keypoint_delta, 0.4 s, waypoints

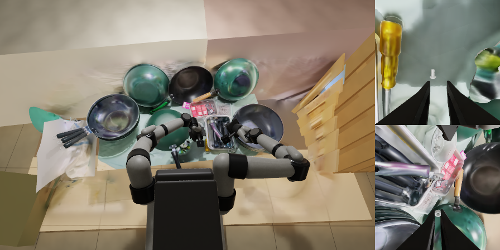R 243 1109 565, -42 71 57, -55 -69 46, 7. L 73 1278 541, 2 98 -20, -98 -2 -20, 21. Camera 1313, 1 89 46, 100 -1 0

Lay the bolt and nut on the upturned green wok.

R500500500497497502502503498 L505525503508501500499499497
